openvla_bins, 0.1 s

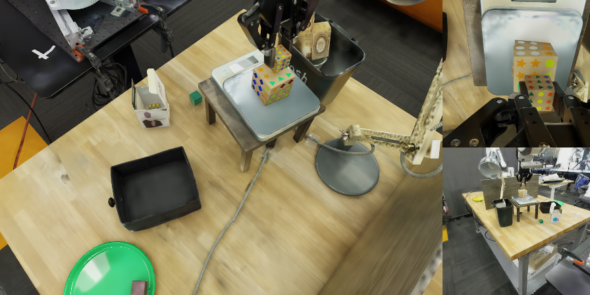R 96 -158 472, 11 60 79, 85 -47 23, 30. Camera 618, 0 -45 -89

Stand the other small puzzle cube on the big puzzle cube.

129 130 131 128 128 128 0
